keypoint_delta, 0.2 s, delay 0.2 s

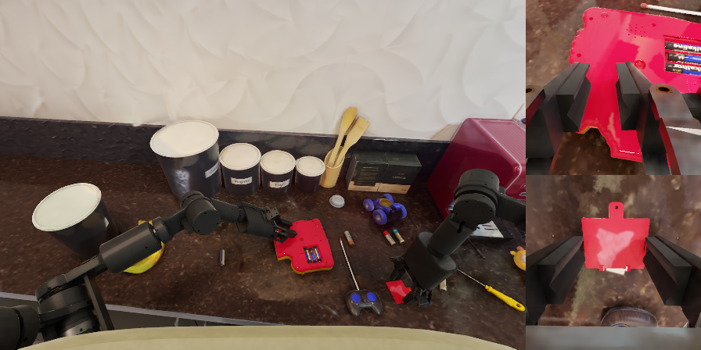R 375 689 287, 0 100 1, 16 1 -99, 50. L 82 662 459, 72 65 24, 32 0 -95, 22. Base. Camera 710, 0 68 73, 100 0 0

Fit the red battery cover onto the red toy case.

R501505499499500503500500494 L500500500499500504501500496 B500500500
